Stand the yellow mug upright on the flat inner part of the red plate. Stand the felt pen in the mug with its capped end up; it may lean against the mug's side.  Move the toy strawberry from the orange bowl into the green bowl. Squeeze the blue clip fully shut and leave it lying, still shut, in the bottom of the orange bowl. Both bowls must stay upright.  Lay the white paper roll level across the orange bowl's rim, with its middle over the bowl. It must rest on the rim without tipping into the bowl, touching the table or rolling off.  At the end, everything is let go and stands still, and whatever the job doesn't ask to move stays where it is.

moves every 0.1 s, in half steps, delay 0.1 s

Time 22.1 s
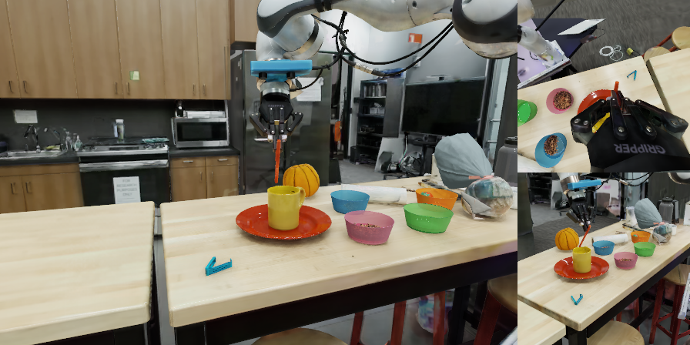C513 R512528431500582443400501501009e596470387

R517498573456522507491
R501508543470512506491
R491502519479506505491
R484492501488502504491
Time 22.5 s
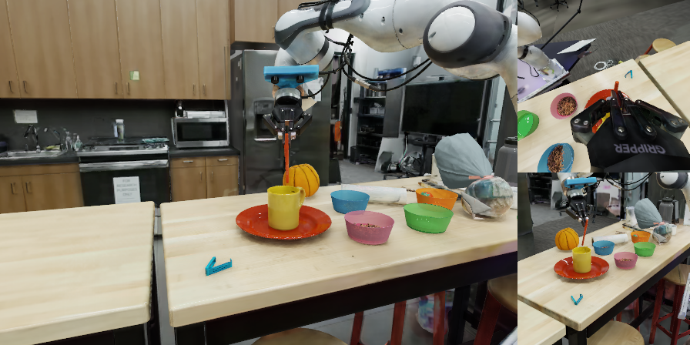C513 R517528443491570429401502514009e596477399

R485484496492500506491
R487482495493500505491
R489484495493500505491
R490490497493500505491
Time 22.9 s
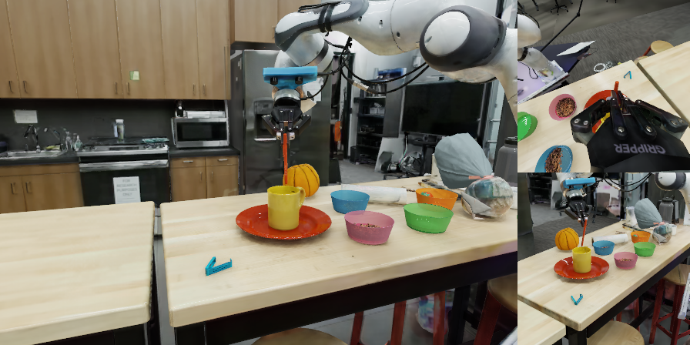C513 R516527443490569428401501514009e595478401

R493498500
R494502502
R497504502
R501502502
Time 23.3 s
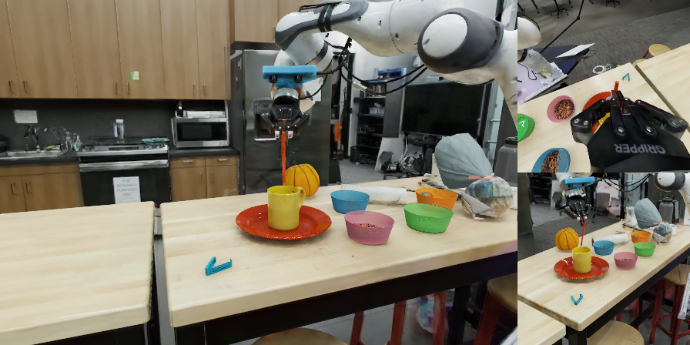C513 R515527442490567426401500514009e595479402

hold
R503496500
R503496500
hold
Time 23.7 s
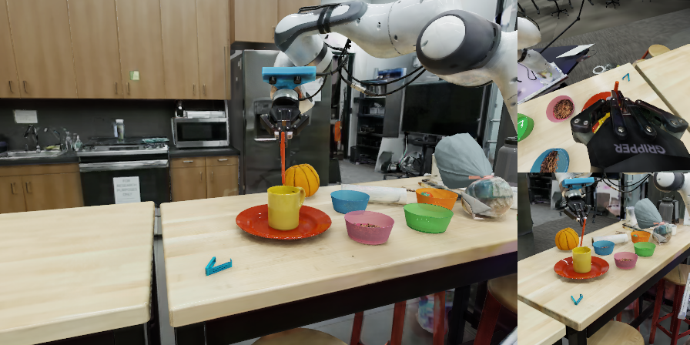C513 R515527443489567426401500514009e595480402

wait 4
R503528500
R502556503
R503588508
R502614513
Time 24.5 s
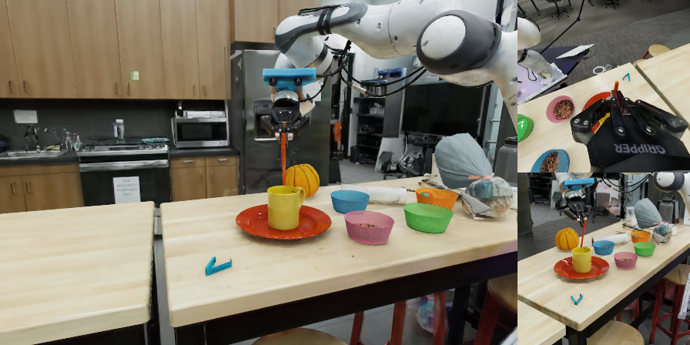C513 R515529442489566425401501515009e595480403

R503622515
R509622516506496501491
R510602515507496500491
R511584512508496501491
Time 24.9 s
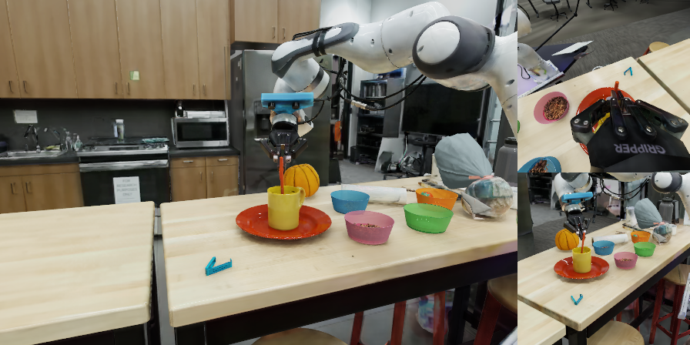C513 R514544444489564424401501516009e595482404

R510554510508496501491
R510534510508496501491
R510522510510494500491
R510520510510494500491
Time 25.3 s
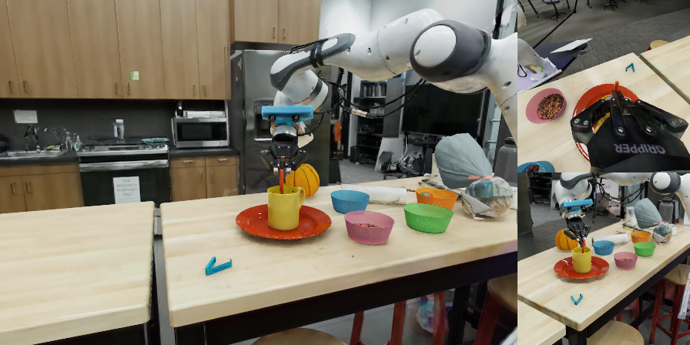C513 R514551444488564424401501516009e594483406

R509518509510494500491
R509518509510496500491
R506516505508496501491
R504510502
